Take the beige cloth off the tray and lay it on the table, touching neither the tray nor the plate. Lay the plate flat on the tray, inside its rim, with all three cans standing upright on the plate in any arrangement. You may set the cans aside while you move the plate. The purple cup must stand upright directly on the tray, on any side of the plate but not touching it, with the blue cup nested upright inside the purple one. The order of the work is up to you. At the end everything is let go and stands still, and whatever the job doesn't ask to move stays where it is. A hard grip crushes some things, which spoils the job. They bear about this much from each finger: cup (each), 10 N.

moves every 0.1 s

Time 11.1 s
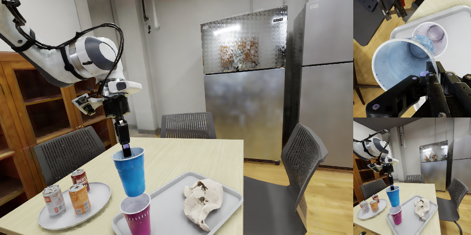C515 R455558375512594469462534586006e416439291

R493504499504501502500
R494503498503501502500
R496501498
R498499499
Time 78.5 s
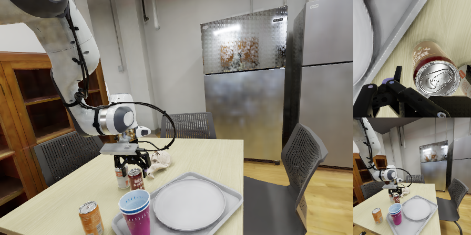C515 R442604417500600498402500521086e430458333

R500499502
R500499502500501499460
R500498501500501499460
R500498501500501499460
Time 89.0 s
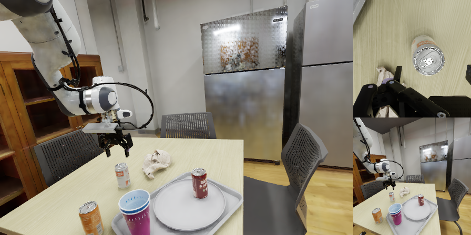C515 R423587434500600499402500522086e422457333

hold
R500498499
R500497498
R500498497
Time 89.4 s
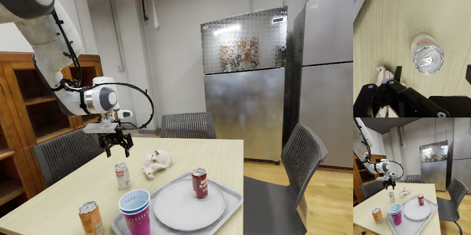C515 R423587434500600498402500522086e422457334

R500498497
R500498497
R500498498
R500498498
R500498498
R500498498
R500499498
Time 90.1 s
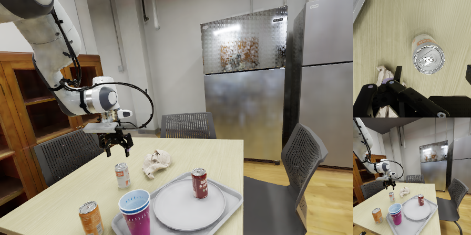C515 R423587434500600498402500522086e422457334

R500499497
R500500497
R500501498
hold
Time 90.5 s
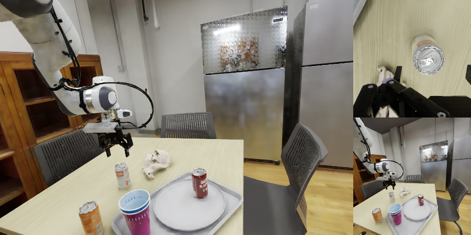C515 R423587434500600498402501522086e422457333

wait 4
R500508503
R500516505
R500529506
R499541508
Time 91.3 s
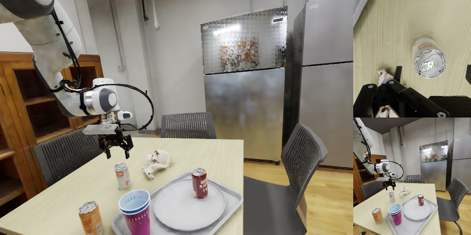C515 R423590433500600497402501522086e422458335

R499545508
R499544509
R500534509
R500525510
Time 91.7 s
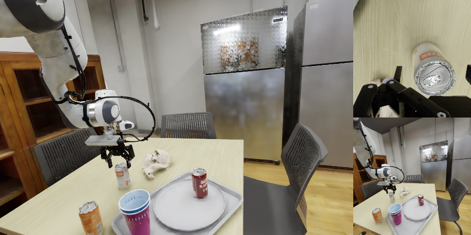C515 R423600432500600497402501521086e423462339

R500516511
R500510512
R500507512
R500506512
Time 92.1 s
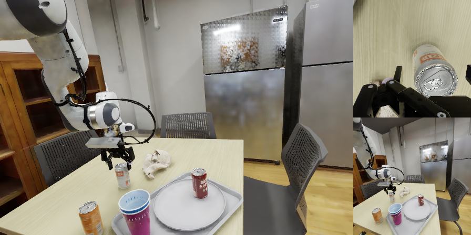C515 R423602432500600497402500521086e423463340

R501506511502500499460
R501506511502500499460
R500505509501500500460
R500504507501500500460
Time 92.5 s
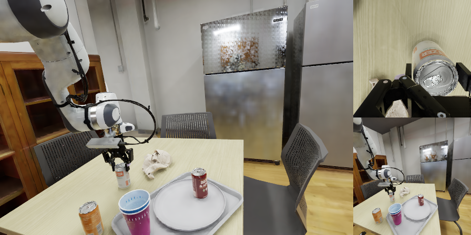C515 R423603434500600498402501521060e423464341

R500502504500500500460
R500499502500500500460
R500499502500500500460
R500499502500500500460
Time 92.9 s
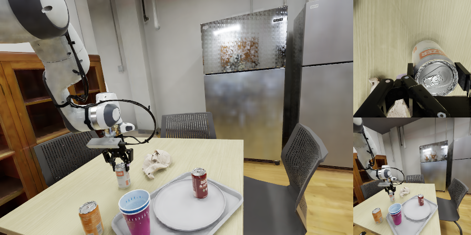C515 R423603434500600498402501521058e423464341

hold
hold
hold
R501488500
R501476498
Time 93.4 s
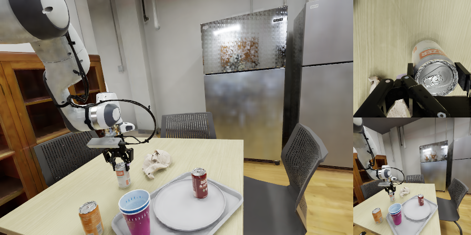C515 R423602435500600499402501521058e423464341

R515461488
R528448476
R547453459
R561465444
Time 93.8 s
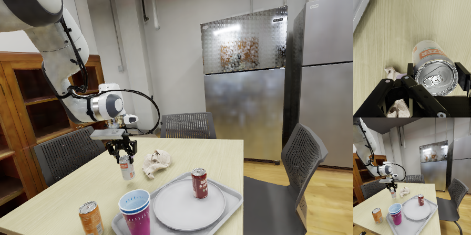C515 R432593433502600499403502523058e424459336

R568479433
R568488429499498502490
R564492432500498503490
R561492435501498503490
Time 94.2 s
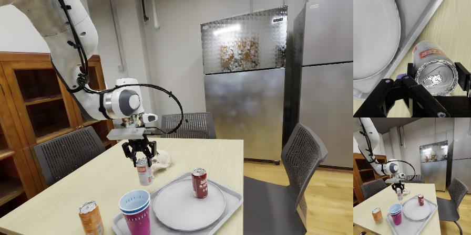C515 R456591415503600496403504523058e430453326

R560491438502498503490
R560491439502498503490
R559491441503498503490
R559491442503498502490
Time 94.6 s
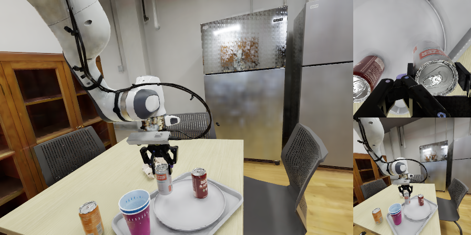C515 R477591398502600496403503523058e435450319

R554492446503498502490
R549493450503498502490
R537501461503498502490
R527509469503498502490
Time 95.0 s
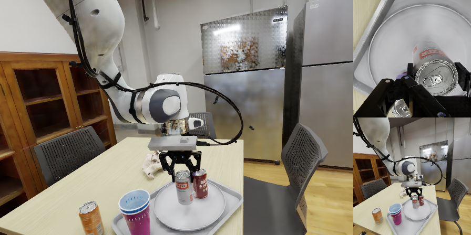C515 R494592384502600495403503523058e439450315

R514514480503498502490
R506518488503498502490
R500518494503498502490
R498516497503498502490
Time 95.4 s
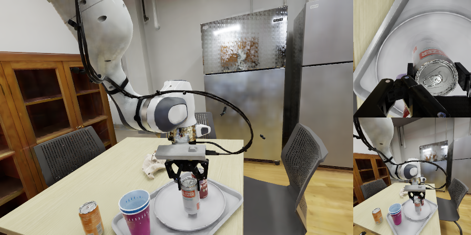C515 R497597380502600496403502522058e442451316

R498513497503498502490
R498511498503499501490
R499506498503499501490
R498502498503499501490
